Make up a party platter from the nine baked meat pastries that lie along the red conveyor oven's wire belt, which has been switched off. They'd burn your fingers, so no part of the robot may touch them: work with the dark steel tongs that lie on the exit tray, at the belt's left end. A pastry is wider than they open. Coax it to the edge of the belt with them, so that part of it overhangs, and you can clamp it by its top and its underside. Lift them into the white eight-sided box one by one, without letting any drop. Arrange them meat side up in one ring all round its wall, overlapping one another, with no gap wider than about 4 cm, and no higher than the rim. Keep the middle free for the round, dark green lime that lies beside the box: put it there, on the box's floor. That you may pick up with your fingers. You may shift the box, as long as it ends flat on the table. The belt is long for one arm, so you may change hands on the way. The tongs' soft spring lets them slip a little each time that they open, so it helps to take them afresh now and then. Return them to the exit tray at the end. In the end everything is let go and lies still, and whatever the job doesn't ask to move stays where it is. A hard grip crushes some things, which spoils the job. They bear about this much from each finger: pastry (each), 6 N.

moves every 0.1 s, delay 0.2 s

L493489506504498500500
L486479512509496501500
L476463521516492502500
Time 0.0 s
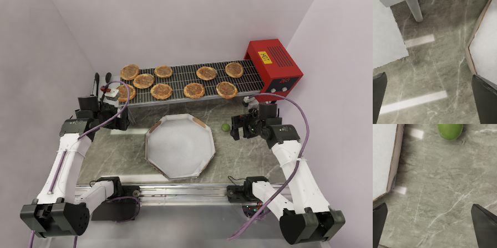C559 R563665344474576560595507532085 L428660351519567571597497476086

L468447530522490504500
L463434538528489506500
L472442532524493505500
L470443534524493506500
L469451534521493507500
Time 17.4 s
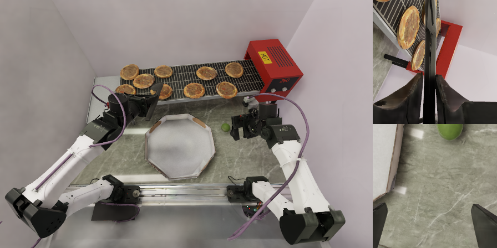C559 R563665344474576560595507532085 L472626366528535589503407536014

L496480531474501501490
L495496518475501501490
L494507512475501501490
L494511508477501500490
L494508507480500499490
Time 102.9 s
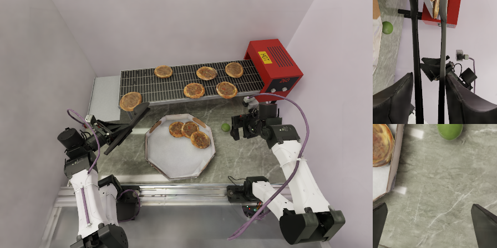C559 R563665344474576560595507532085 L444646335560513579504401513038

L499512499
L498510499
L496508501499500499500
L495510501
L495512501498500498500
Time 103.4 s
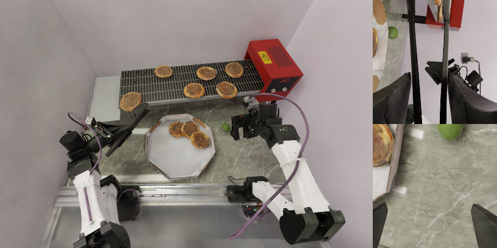C559 R563665344474576560595507532085 L442649335558512581506401511038

L497510501
L499508500
L501506499498502498500
L501505499498502498500
L501506499498502498500
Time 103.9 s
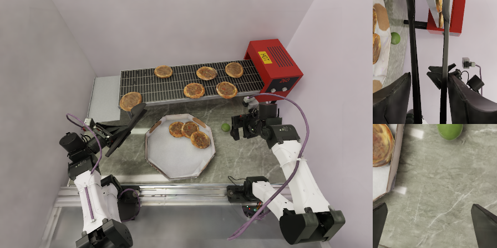C559 R563665344474576560595507532085 L441651336556512582506401511038

L501505499497502498500
L501505499497502498500
L501504499498502498500
L501503499
L501502498
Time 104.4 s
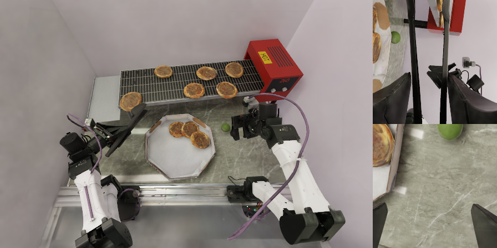C559 R563665344474576560595507532085 L441652336557512581504401512038

hold
hold
hold
hold
L495499501499498500500
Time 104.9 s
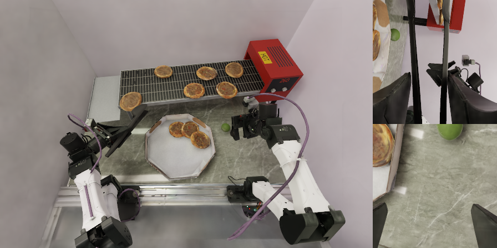C559 R563665344474576560595507532085 L441652336558512581504401512038

L489498502499496500500
L480497504499493500500
L475495505500491500500
L475493505501491501500
L478490505503492502500
L485488503503495503500
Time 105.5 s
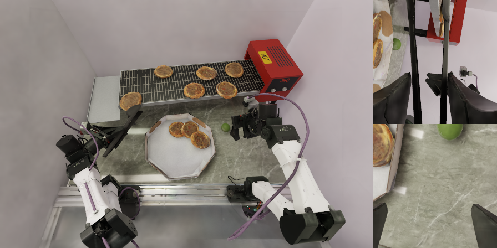C559 R563665344474576560595507532085 L433655337549514586500401516038

L489487503503497503500
L494486502504499503500
L497487502503500502500
L499487501503501502489
L499486501503501502489
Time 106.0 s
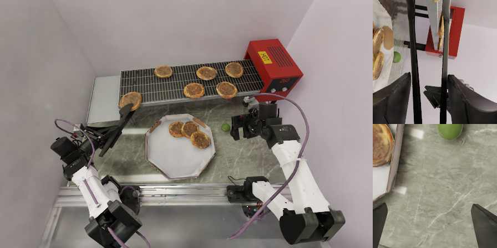C559 R563665344474576560595507532085 L429655338544514589499401516038

L499485501503501503478
L499485501503501503485
L499485501503501502490
L499487501502500501494
L499487501501500501495
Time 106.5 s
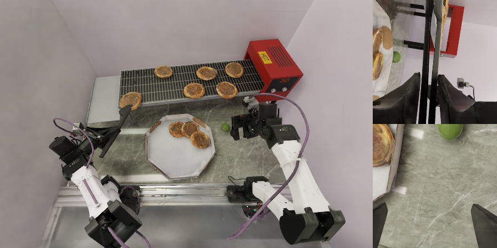C559 R563665344474576560595507532085 L429653338544513589501401515019

L500486501501500501495
L500479501501500501505
L499475501
L499470501
L499468501
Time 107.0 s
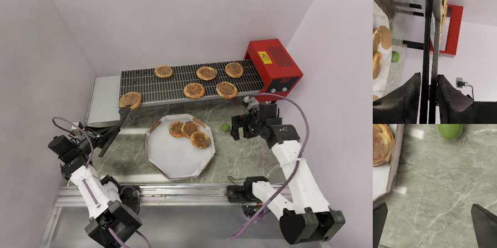C559 R563665344474576560595507532085 L429650338544513589501401515018

L500475501
L500482500
L500489500
L500490500
L500489501502500502500
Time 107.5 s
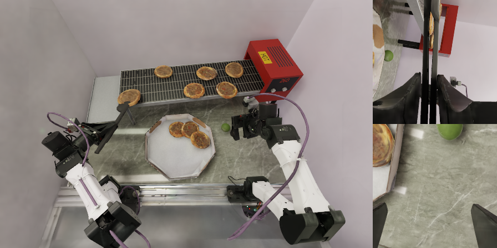C559 R563665344474576560595507532085 L429645338545514588500401516018

L500489501503500502500
L499490501503500502500
L500492501
L500494501
L500495500
